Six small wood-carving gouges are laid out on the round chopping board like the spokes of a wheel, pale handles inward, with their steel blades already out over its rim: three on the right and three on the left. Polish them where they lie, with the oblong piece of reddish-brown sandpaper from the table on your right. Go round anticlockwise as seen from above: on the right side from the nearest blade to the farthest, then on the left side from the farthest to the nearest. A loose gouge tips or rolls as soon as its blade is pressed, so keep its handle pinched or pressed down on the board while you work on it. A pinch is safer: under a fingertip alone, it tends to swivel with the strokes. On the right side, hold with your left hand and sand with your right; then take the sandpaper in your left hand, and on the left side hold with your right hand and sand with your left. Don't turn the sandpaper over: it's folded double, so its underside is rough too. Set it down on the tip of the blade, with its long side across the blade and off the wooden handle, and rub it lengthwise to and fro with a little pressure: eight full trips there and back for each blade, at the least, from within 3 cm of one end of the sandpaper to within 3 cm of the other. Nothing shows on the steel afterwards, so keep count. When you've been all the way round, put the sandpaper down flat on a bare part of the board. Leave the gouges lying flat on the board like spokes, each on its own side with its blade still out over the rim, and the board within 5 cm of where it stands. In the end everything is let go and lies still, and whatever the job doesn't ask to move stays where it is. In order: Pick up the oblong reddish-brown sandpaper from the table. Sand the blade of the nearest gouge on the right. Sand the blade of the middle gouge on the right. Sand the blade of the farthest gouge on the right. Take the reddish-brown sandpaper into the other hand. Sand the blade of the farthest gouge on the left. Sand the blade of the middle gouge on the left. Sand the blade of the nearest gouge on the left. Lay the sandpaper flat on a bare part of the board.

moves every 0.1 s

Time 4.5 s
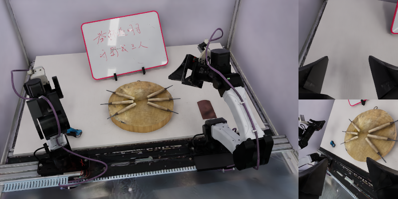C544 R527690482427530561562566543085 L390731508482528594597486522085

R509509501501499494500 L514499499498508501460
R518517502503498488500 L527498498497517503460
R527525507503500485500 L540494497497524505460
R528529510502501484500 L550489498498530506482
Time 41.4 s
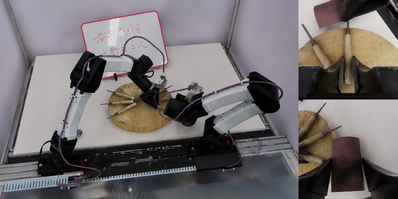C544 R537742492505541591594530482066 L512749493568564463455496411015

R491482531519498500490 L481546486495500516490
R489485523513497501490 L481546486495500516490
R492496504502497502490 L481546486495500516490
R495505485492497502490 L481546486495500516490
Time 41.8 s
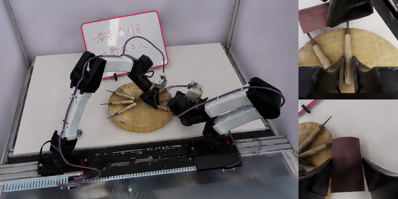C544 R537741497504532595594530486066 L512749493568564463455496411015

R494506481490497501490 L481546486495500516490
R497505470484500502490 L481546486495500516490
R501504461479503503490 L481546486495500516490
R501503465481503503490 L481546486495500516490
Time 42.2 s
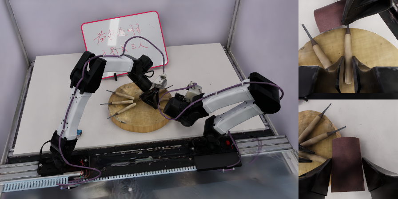C544 R534741489501543590594530485066 L512749493568564463455496411015

R500500463479503504490 L481546486495500516490
R497498461478502505490 L481546486495500516490
R494497463479500505490 L481546486495500516490
R495494482492500502490 L481546486495500516490
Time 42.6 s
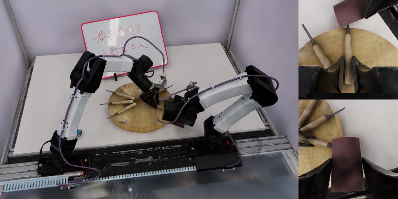C544 R532740481499557582593531480066 L512749493568564463455496411015

R500492503503502501490 L481546486495500516490
R501493522513501499490 L481546486495500517490
R502492535521500498490 L481546486494500517490
R504490546527501496490 L481546486494500517490
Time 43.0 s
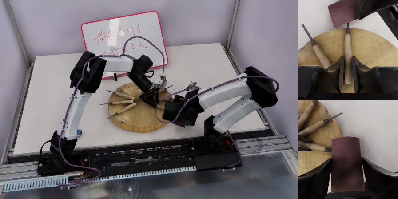C544 R535742485502551586593530480066 L512749493568564463455496411015

R502484550529500496490 L481546486495500516490
R496480540524499498490 L481546486495500516490
R492482531518498500490 L481546486495500517490
R489486523513497501490 L481546486495500517490
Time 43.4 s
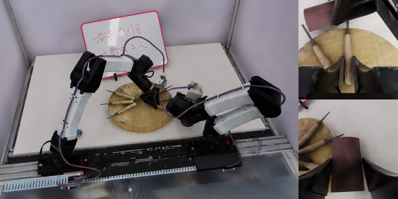C544 R537741496504534594594530486066 L512749493568563463455496411015

R492496504502497502490 L481546486495500517490
R494505485492497502490 L481546487495500517490
R493505481490497502490 L481546486495500517490
R496505469484499503490 L481546486495500517490
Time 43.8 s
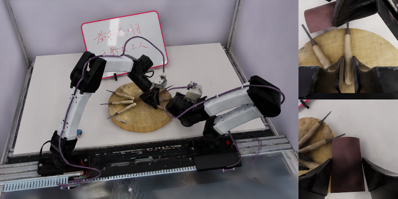C544 R536742494503536593594530486066 L512749493568563463455496411015

R500504461479503504490 L481546486495500517490
R501504465481503503490 L481546487495500516490
R500500463479503503490 L481546486495500517490
R498498462479502504490 L481546486495500517490
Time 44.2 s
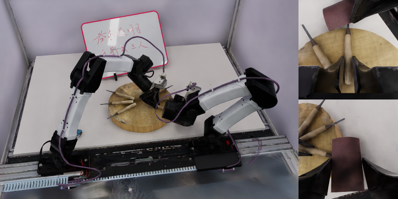C544 R534742486502550587594530481066 L512749493568563463455496411015

R494497463479500505490 L481546486495500517490
R494485473486502504490 L481546486495500517490
R496474484492505503490 L481546486495500517490
R499477494498503501490 L481546486495500517490
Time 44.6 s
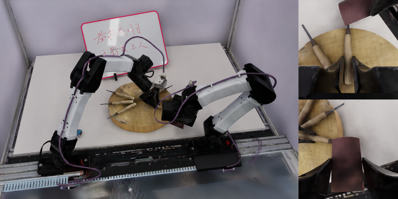C544 R531738479500560580592531477066 L512749493568563463455496411015

R504484502503502500490 L481546486495500517490
R509494507505501498490 L481546486495500517490
R509496509507500498490 L481546486495500517490
R507496509507499498490 L481546487495500517490
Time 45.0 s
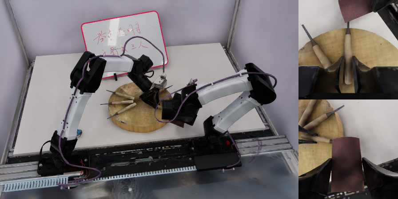C544 R532737479501560580592530476066 L512749493568563463455496411015

R506497509507499498490 L481546486495500517490
R504496509507498499490 L481546486495500517490
R503498508506498499490 L481546486495500517490
R503498507505498500490 L481546486495500517490
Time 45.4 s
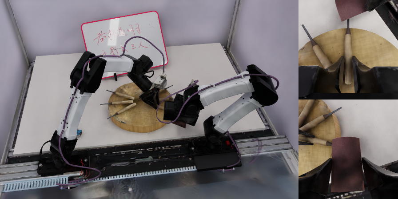C544 R534738480501559581593529478066 L512749493568563463455496411015

R501496506505498500490 L481546486495500517490
R500495505505499500490 L481546486495500517490
R499494505505499499490 L481546486495500517490
R500494505505499499490 L481546486495500517490
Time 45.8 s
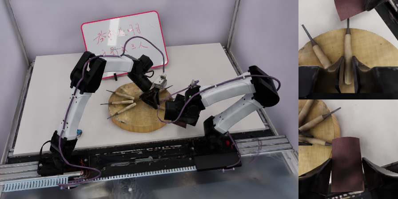C544 R535739480500559581593530478066 L512749493568563463455496411015

R500494505505499499490 L481546486495500517490
R500493505505499500490 L481546486495500517490
R500494504504499499490 L481546486495500517490
R500496503 L481546486495500517490
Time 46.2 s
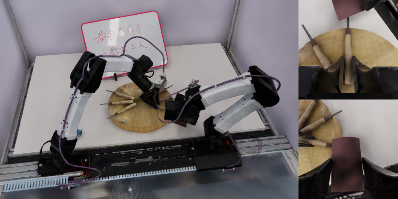C544 R535738481500556583593529480066 L512749493568563463455496411015

R499497502 L481546486495500517490
R499498501 L481546486495500517490
L481546486495500517490
L481546486495500517490
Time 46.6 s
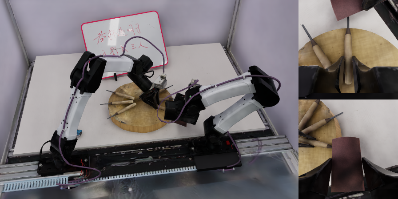C544 R535737481500555583594529481066 L512749493568563463455496411015

L481546486495500517490
L481546486495500517490
L481546487495500517490
R495505496495500503490 L481546486495500517490
R491511492491500505490 L481546486495500517490
R490513491491500506490 L481546486495500517490
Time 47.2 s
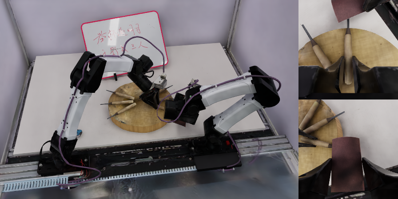C544 R533737481499556583593531480066 L512749493568563463455496411015

R491514489492500506490 L481546486495500517490
R495513489492500503490 L481546486495500517490
R497512488492500502490 L481546487495500517490
R499509494495500501490 L481546486495500517490
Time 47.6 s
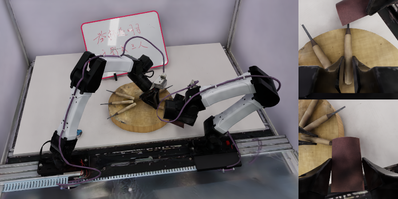C544 R532739480497558581592534479066 L512749493568563463455496411015

R500507501499500500490 L481545486495500517490
R501506516508500498490 L481546486495500517490
R501506530516499497490 L481546486495500517490
R503500542522499496490 L481546487495500517490
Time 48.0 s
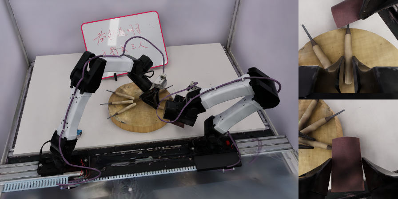C544 R534741484499553585593532481066 L512749493568563463455496411015

R501493548526499497490 L481546486495500517490
R495488539521497499490 L481546486495500517490
R489490529516496501490 L481546486495500517490
R485493520510494503490 L481546487495500517490
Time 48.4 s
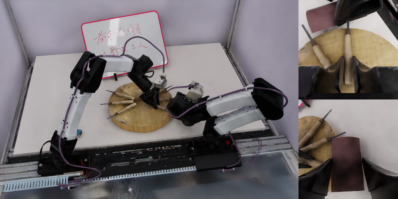C544 R536741495500536593593533487066 L512749493568563463455496411015

R488502500498495503490 L481546487495500517490
R493512481488496503490 L481546487495500517490
R494514476485496502490 L481546486495500517490
R497512465479500503490 L481546486495500517490
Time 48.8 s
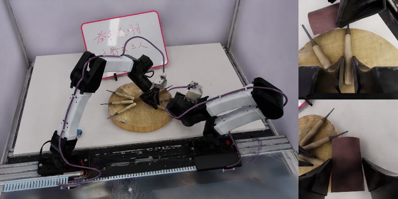C544 R535741493498538593593534488066 L512749493568563463455496411015

R502511457474504504490 L481546487495500517490
R503511461476504503490 L481546486495500517490
R502507459475504503490 L481546486495500517490
R500504457474503504490 L481546487495499517490
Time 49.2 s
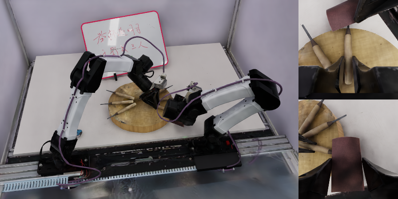C544 R533741484498552585593533482066 L512749493568563463455496411015

R497503459475501504490 L481546486495500517490
R498501480487502502490 L481546487495499517490
R503501501499503500490 L481546487495499517490
R503502519510502498490 L481546487495499517490
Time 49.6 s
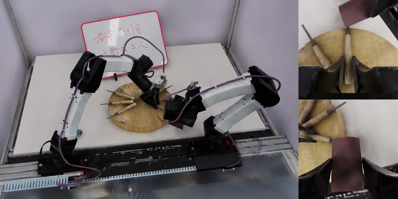C544 R531740480495559581592534480066 L512749493568563463455496411015

R502501532518500498490 L481546486495499517490
R505500544523500495490 L481546486495499517490
R502493549526499496490 L481546486495499517490
R496488539521498498490 L481546487495499517490
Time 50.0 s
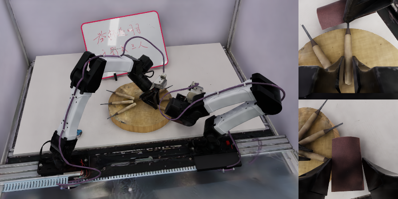C544 R536742491501543590593532483066 L512749493568563463455496411015

R489490528515495500490 L481546487495500517490
R485493520510494503490 L481546487495500517490
R489503500498495503490 L481546487495500517490
R493513481488496503490 L481546487495500517490
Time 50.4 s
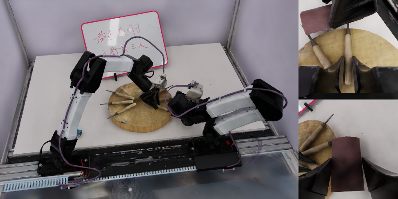C544 R536741496500534594593533488066 L512749493568563463455496411015

R493514476485496503490 L481546487495500517490
R496513465479499503490 L480546487495500517490
R502512457474504504490 L481546487495499517490
R503511460476504503490 L481546487495499517490
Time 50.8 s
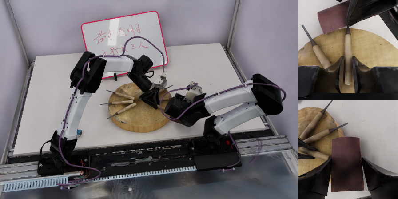C544 R533741488497546589593534486066 L512749493568563463455496411015

R501507458475504503490 L481546487495500517490
R500504457474504504490 L480546487495500517490
R497503460475502504490 L480546487495500517490
R498501480487502503490 L481546487495499517490
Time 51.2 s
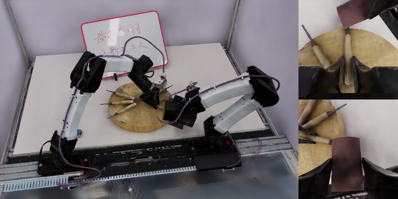C544 R531740480496558581592533480066 L512749493568563463454496411015

R504501501499503500490 L481546487495499517490
R503502519509501498490 L480546487495499517490
R503502532517500497490 L480546487495499517490
R504499544523500496490 L480546487495499517490
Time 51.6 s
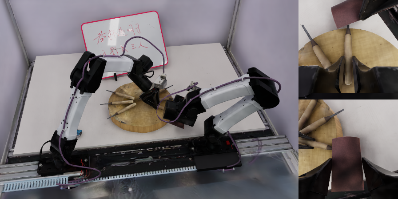C544 R534742484499553585593533481066 L512749493568563463454496411015

R501492548526498497490 L480546487495499517490
R495488539522497498490 L480546487495499517490
R490490528515495500490 L480546487495500517490
R485494520510494502490 L480546487495500517490
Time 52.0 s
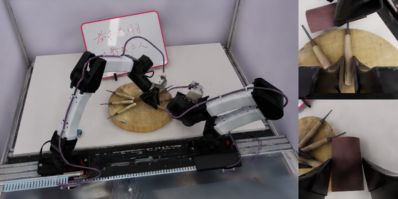C544 R535741495500535594593533487066 L512749493568563462455496411015

R489504500498495503490 L480546487495500517490
R493514481487496503490 L480546487495499517490
R494515476484496503490 L480546487495499517490
R497514464478499502490 L480546487495499517490
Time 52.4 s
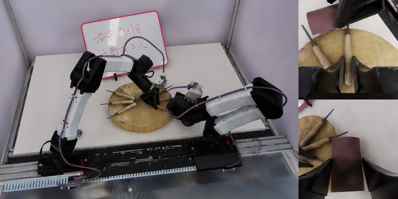C544 R535741493499538593593534487066 L512749493568563462455496411015

R502513455473503503490 L480546487495500517490
R503512459476503503490 L480546487495500517490
R502507459475504503490 L480546487495500517490
R501505458474504504490 L480546487495499517490
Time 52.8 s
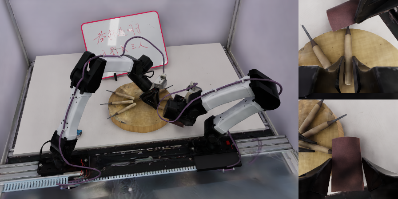C544 R533741484497552585593533482066 L512749493568563462454496411015

R497503460475502504490 L480546487495499517490
R496491469482503503490 L480546487495499517490
R500481480489506501490 L480546487495499517490
R503485491495505499490 L480546487495499517490
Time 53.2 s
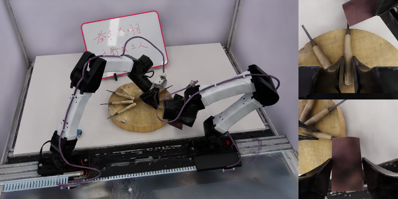C544 R530737477495562578591535478066 L512749493568563462454496411015

R507492499499504498490 L480546487495499517490
R512503503501503497490 L480546487495499517490
R511504505502502498490 L480546487495499517490
R511504505503501498490 L480546487495499517490
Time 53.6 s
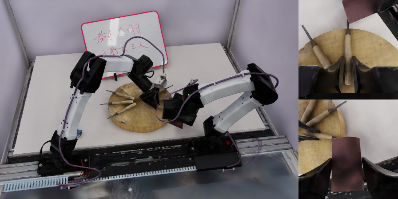C544 R531736477497562579591534477066 L512749493568563462454496411015

R510504507504501498490 L480546487495499517490
R508503508504500498490 L480546487495499517490
R507504508504499498490 L480546487495499517490
R506503507504499498490 L480546487495499517490
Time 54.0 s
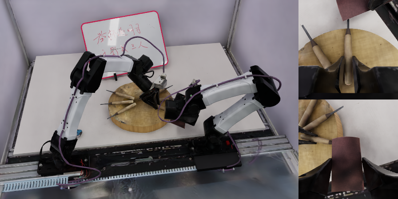C544 R533737479498559581592533478066 L512749493568563462454496411015

R504502504503499499490 L480546487495499517490
R502502503 L480546487495499517490
R502502502 L480546487495499517490
R502502502 L480546487495499517490
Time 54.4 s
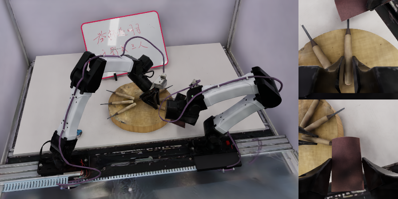C544 R533737480497558582592534480066 L512749493568563462454496411015

R503502501 L480546487495499517490
R503502501 L480546487495499517490
R502501501 L480546487495499517490
L480546487495499517490
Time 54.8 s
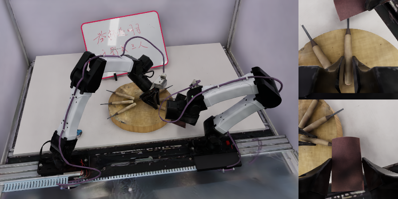C544 R534737480498557582592533480066 L512749493568563462454496411015

L480546487495499517490
L480546487495499517490
L480546487495499517490
R495505498495501502490 L480546487495499517490
R491509496491501504490 L480546487495499517490
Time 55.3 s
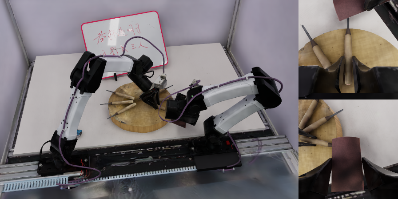C544 R534737481498557582592534478066 L512749493568563462454496411015

R490511494491501504490 L480546487495499517490
R490514490491499504490 L480546487495499517490
R492513488491498503490 L480546487495499517490
R494510487491498502490 L480546487495499517490
